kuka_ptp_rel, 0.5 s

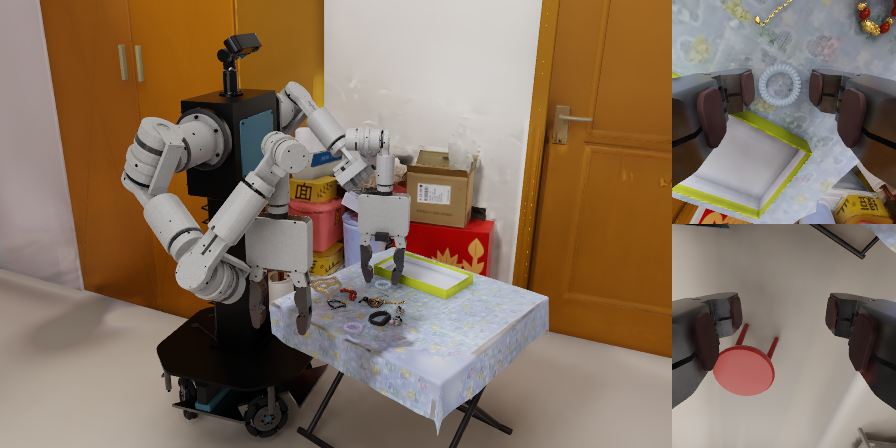R joints 152 -62 64 99 -117 139 -50, 353 -440 111, 0 -1 -100, 100 4 0, 101. L joints -138 -104 154 -84 -41 113 5, 464 73 26, 1 -1 -100, -99 -12 0, 72. Camera 946 -1676 873, -32 88 -34, 94 34 0

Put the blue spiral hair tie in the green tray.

L: PTP_REL {A1 1.22, A2 -0.41, A3 -0.63, A4 0.23, A5 1.77, A6 0.21, A7 0.97}
L: GRIP(72.4)
